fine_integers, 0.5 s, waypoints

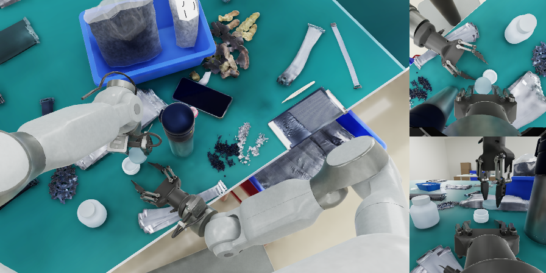R 485 46 16, 82 47 -32, 50 -87 0, 67. L 523 39 66, 0 0 -100, 42 91 0, 49. Camera 118 4 1064, 36 -14 -92, -37 -93 0
48454,4627,1560,-22513,-5959,-16220,6722,52345,3855,6564,6763,30629,-14,4882

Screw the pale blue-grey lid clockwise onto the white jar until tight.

51178,6226,443,-22434,-5992,-16290,6253,52336,3949,6591,6760,30640,-9,540
